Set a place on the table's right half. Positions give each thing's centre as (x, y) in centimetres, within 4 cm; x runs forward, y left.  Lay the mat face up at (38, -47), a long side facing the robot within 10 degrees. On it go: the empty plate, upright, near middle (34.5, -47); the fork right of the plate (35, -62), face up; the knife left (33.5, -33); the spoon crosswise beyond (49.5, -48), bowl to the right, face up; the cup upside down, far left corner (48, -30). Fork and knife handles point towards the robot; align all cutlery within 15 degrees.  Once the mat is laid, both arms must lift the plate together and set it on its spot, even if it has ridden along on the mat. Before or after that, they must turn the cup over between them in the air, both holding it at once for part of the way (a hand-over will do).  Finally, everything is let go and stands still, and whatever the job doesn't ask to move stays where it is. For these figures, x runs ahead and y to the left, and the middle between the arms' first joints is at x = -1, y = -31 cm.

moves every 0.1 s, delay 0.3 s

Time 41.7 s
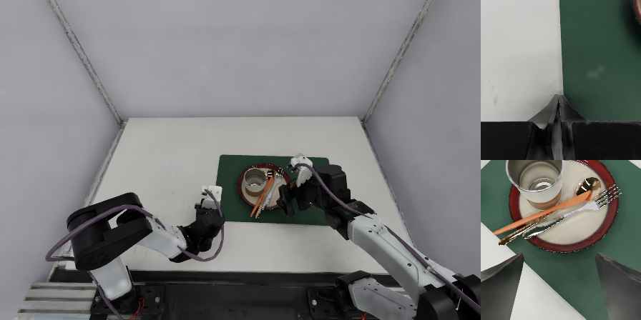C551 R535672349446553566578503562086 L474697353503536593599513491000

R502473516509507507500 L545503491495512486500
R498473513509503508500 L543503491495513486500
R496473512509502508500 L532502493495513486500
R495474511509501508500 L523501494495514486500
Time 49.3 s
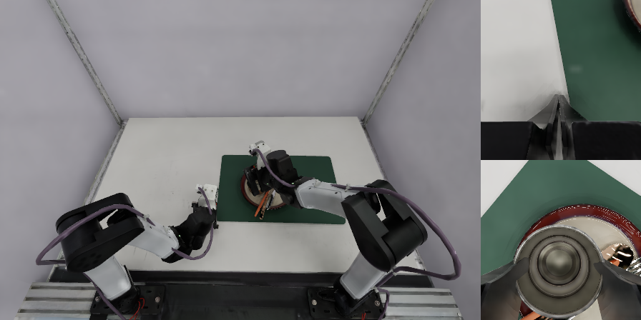C551 R514682373452555569582501557072 L476697353518539590598501481000

R500476496494505519490 L493471506497497482514
R501478496492507523490 L494481507495497480507
R500481495491507526490 L500487509493498478511
R498482494492507528490 L506486512494498475500
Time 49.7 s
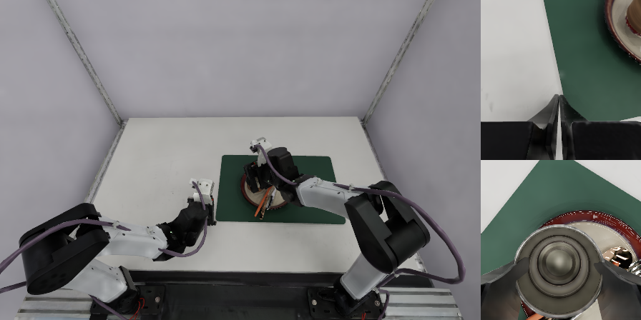C551 R513679374450552569583506555072 L476687352524538589597492478000

R498483493492506529490 L511483514494498473513
R498486491491506529490 L515478517496498471509
R498485491491506529490 L518472520497498470515
R498484492492506529490 L520468523498498469510
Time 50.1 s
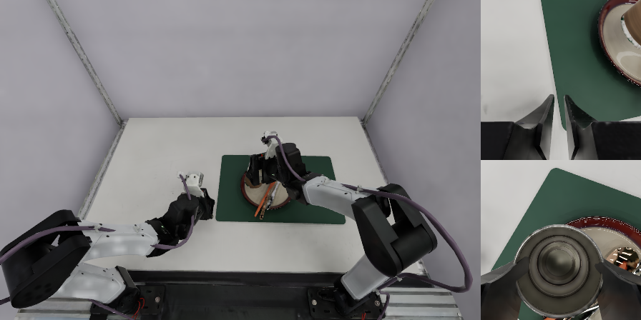C551 R513673375446546571584528546072 L475684353530540587594472481012

R498482493492506530490 L521467525499498468515
R498482495492507530490 L520468525499497468509
R499482499493507530490 L519468525499497468515
R499484502493507529490 L519466525500497468509
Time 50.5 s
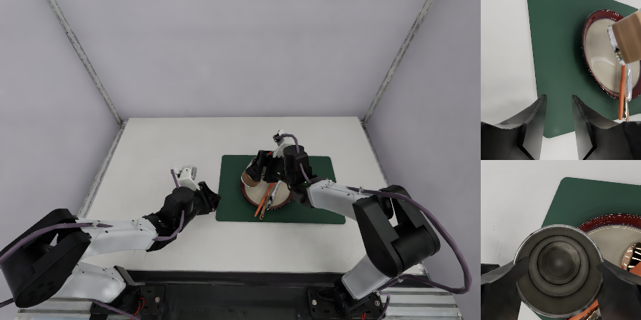C551 R513671375442538572578552536072 L479681356537538584585450485029

R499487506492506529490 L519463526501497468515
R500493509491506529490 L518462526501497468509
R500498509489506528490 L518461526501497467515
R500498508490506528490 L517460527501497467509
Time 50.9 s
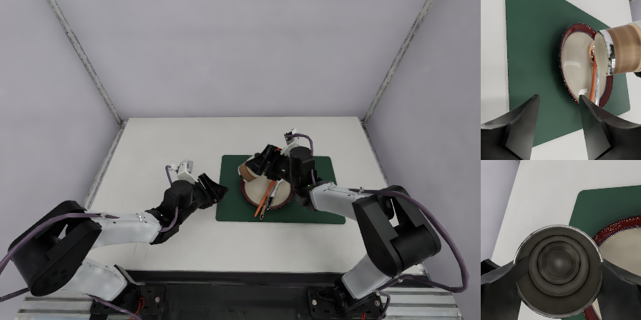C551 R513665377439525576564572527072 L484677360545534583570429491046

R500494508490506529490 L516460526501497467515
R501492509491507529490 L515460526501497467509
R503495506493506521490 L510464521503497475507
R504495506494506520490 L508465521503497476509
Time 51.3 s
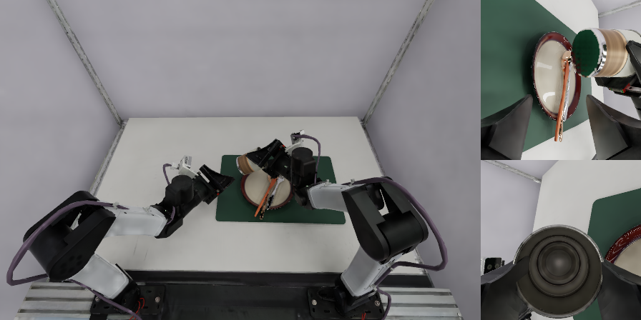C551 R512663381440516578545588516072 L489673365551526582550413497062

R505495507495506518490 L506467519503496478509
R505496508495506517490 L506468520503496478507
R505500505495505513490 L503473518504496483500
R505498505496505511490 L501474517504497485509
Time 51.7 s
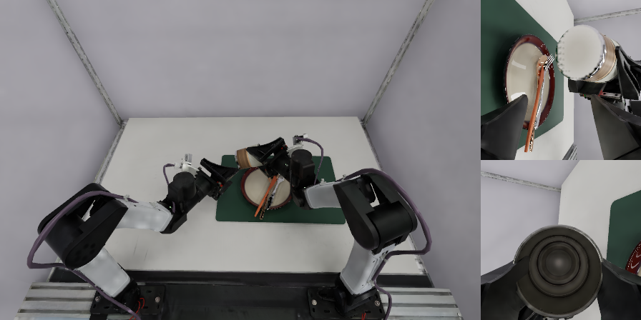C551 R511661384441509580526596508072 L493668368555519582530405501075

R505496505497505511490 L500474516505497486508
R504497505497504511490 L501474516505497485506
R503499506496504511490 L501476516504497485500
R503498506496504511490 L501476516504497485500
